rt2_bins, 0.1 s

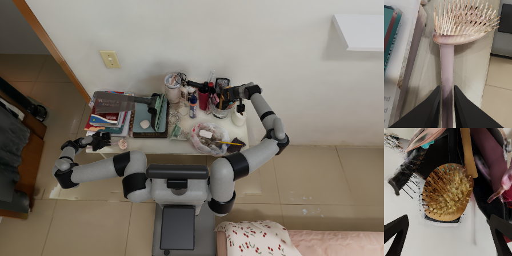R 587 -245 241, 57 27 -78, -36 93 6, 90. L 328 463 35, 23 -51 -83, -96 -23 -13, 15. Camera -176 -39 1235, 47 1 -88, 4 -100 1

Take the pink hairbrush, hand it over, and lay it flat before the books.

0 128 128 128 128 128 128 1 129 128 124 128 128 128 255
